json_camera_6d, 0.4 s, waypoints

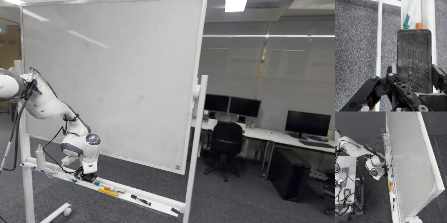R -496 382 987, -40 73 56, 30 -47 83, 50. Camera 699, 10 -98 -19
{"arm": {"position": [-0.496, 0.382, 0.987], "rotation": [-0.866, -0.498, 0.035, 0.302, -0.468, 0.831], "gripper": 0.050}}

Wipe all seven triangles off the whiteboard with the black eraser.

{"arm": {"position": [-0.503, 0.415, 1.029], "rotation": [-0.866, -0.499, 0.032, 0.303, -0.473, 0.827], "gripper": 0.010}}
